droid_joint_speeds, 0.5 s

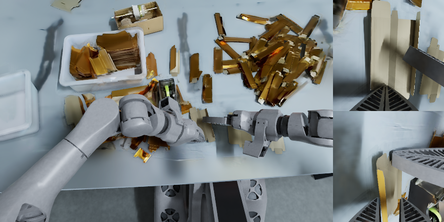R joints -23 -54 -93 -110 -53 14 19, 501 67 39, 33 68 -66, -17 72 67, 27. L joints 52 64 50 -103 -150 45 45, 439 92 21, 10 -57 -82, 19 -79 58, 0. Camera 204 199 748, 42 2 -91, 3 -100 -1

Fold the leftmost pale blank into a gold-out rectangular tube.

[0.00, 0.00, 0.00, 0.00, 0.00, 0.00, 0.00, 0.77, -0.06, 0.02, 0.11, 0.01, 0.03, -0.02, -0.08, 1.00]
